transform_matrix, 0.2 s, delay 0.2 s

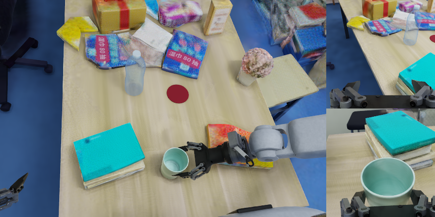R 317 18 65, 9 81 -57, 99 -11 0, 74. L 291 441 257, 74 -34 -59, -39 -92 5, 90. Camera 74 209 872, 48 -20 -85, -16 -98 14
right matrix: 0.066 0.994 0.092 0.317 0.570 -0.113 0.814 0.018 0.819 -0.001 -0.574 0.065; gripper: 0.074
left matrix: 0.557 -0.386 0.735 0.291 -0.191 -0.921 -0.339 0.441 0.808 0.048 -0.587 0.257; gripper: 0.090

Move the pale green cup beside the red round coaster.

right matrix: 0.065 0.993 0.094 0.317 0.569 -0.114 0.814 0.018 0.820 0.000 -0.573 0.090; gripper: 0.058
